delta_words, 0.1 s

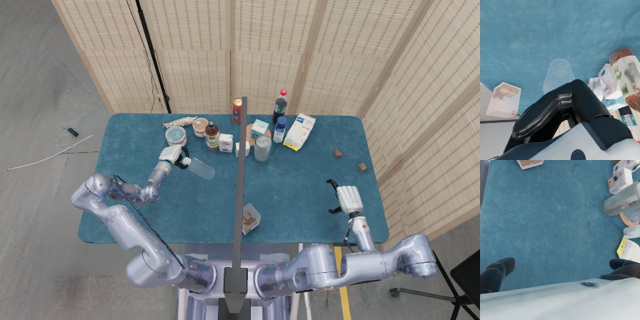R 378 1074 447, -52 79 33, -8 -43 90, 102, tips -16 72 136, -21 161 137, -27 79 86, -39 82 70, -56 79 65. L -210 1112 623, 64 76 4, 0 -6 100, 31, tips 8 97 112, 28 126 138, 30 80 88, 41 82 68, 57 79 64. Camera 1289, 2 87 50, 100 -2 0

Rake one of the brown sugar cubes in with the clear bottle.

L right 20 up 2 near 1 tipaway 1 cw 4 tipleft 4 close 31t500500500i500500500
